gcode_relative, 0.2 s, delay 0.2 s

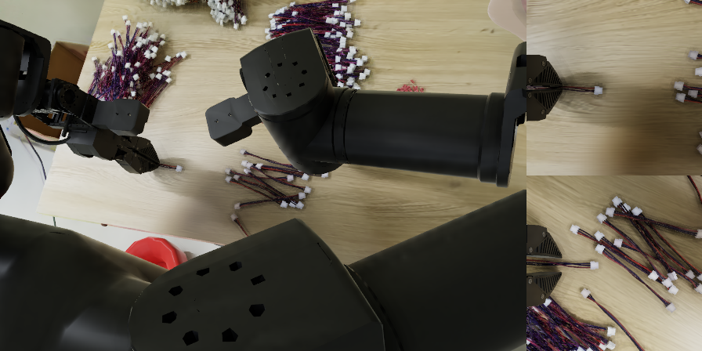R 315 -113 13, 0 0 -100, 88 48 0, 18. L 245 219 18, 0 0 -100, -100 0 0, 3. Camera 52 -348 742, 23 41 -88, 21 -91 -37

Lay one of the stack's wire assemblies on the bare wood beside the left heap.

T1 G91 G1 X0.0 Y0.0 Z0.0 A0.0 B0.2 C0.0 S0.0
T2 G91 G1 X0.0 Y0.0 Z0.0 A0.0 B0.0 C0.0 S15.7
